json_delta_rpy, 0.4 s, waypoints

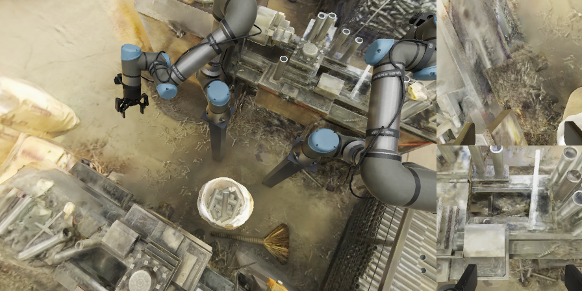R 370 -339 1333, 46 -1 -89, -1 -100 1, 88. L -312 588 1133, -51 1 -86, 79 -39 -47, 88. Camera -538 -6 2007, 30 16 -94, 47 -88 0

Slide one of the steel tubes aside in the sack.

{"left": {"position": {"x": -96.6, "y": -146.1, "z": -35.1}, "rotation": {"roll": -9.2, "pitch": 2.9, "yaw": 13.5}}}
